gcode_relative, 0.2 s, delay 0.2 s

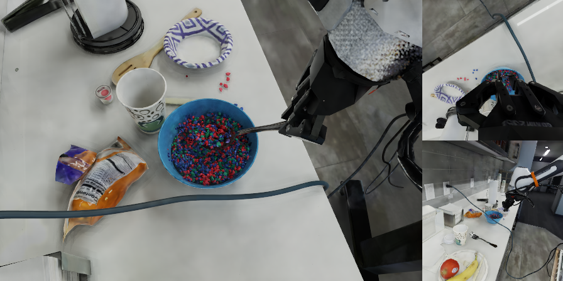R 552 -62 160, 20 -6 -98, 21 98 -2, 23. Camera 655 169 539, 2 -46 -89, -100 -6 1

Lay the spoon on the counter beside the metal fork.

G91 G1 X9.0 Y-1.8 Z11.3 A1.2 B5.6 C0.0 S0.2
